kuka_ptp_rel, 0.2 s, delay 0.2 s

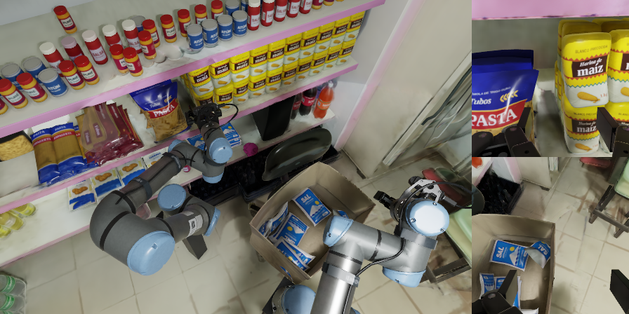R joints -73 -54 -111 -77 82 16, 373 -368 787, 50 0 -87, -2 -100 -2, 88. L joints -80 -58 -146 1 138 -18, 320 425 745, 49 83 -26, 86 -50 0, 65. Camera -184 -175 1634, 40 32 -86, 63 -78 0

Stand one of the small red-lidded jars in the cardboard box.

L: PTP_REL {A1 6.09, A2 2.56, A3 8.40, A4 -13.45, A5 -0.91, A6 -1.83}
L: GRIP(65.1)
